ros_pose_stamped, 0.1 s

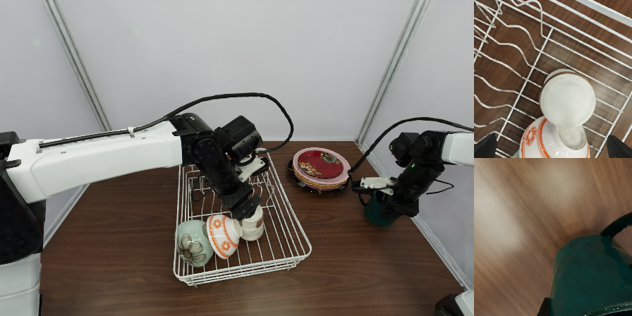R 278 -414 82, 4 2 -100, 85 -53 2, 6. L 260 1 160, 23 -29 -93, -80 -59 -2, 93. Camera -87 5 582, 77 0 -63, 0 -100 0
right_pose: {position: {x: 0.2775, y: -0.4141, z: 0.0819}, orientation: {x: -0.876, y: -0.483, z: -0.021, w: 0.001}}
right_gripper: {position: 0.0058}
left_pose: {position: {x: 0.2600, y: 0.0006, z: 0.1604}, orientation: {x: 0.876, y: -0.445, z: 0.172, w: 0.076}}
left_gripper: {position: 0.0925}

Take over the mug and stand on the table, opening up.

right_pose: {position: {x: 0.2709, y: -0.4218, z: 0.0736}, orientation: {x: -0.890, y: -0.456, z: -0.003, w: -0.004}}
right_gripper: {position: 0.0000}
left_pose: {position: {x: 0.2524, y: -0.0124, z: 0.1515}, orientation: {x: 0.855, y: -0.485, z: 0.162, w: 0.092}}
left_gripper: {position: 0.0932}
